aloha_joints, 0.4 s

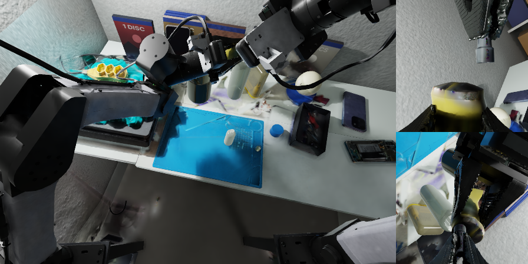R joints 23 97 116 -76 -7 -111, 354 -132 311, 45 33 -83, 56 62 54, 7. L joints -35 128 82 67 44 20, 402 -120 264, 13 -96 26, -79 -26 -55, 30. Camera 48 -1 549, 47 -3 -88, -4 -100 2
[-0.618, 2.237, 1.439, 1.167, 0.774, 0.348, 0.31, 0.400, 1.690, 2.018, -1.322, -0.126, -1.936, 0.08]

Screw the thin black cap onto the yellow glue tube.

[-0.618, 2.237, 1.439, 1.167, 0.775, 0.348, 0.00, 0.394, 1.676, 2.016, -1.281, -0.126, -1.943, 0.00]
